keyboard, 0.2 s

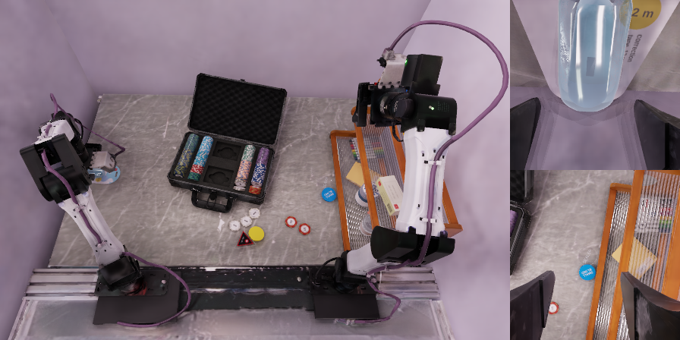R 316 584 528, -10 66 74, 99 1 13, 60. L -579 932 551, -14 99 0, 6 1 -100, 86. Camera 951, 4 85 52, 100 -4 0

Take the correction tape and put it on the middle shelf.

L> w1
